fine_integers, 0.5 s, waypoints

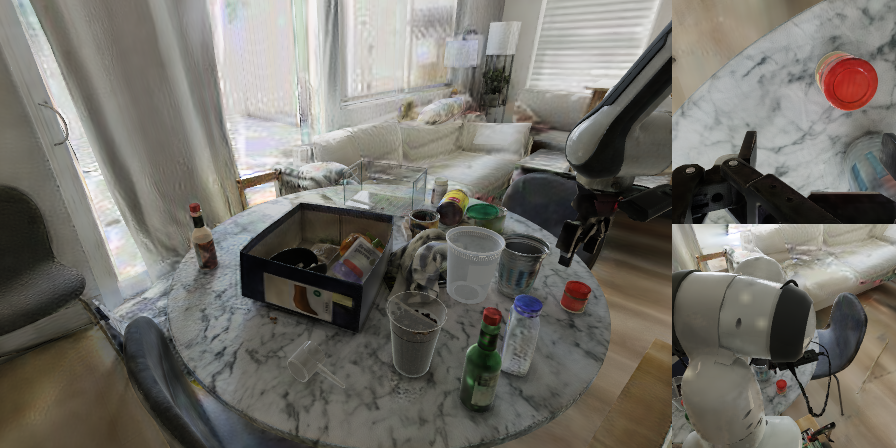R 307 -263 92, 1 -1 -100, 13 99 -1, 88. Camera 120 511 510, 71 -54 -46, -62 -78 -3
30700,-26276,9160,2065,31216,-116,8820

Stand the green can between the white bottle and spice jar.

40963,-36093,14380,13370,28464,-54,8809
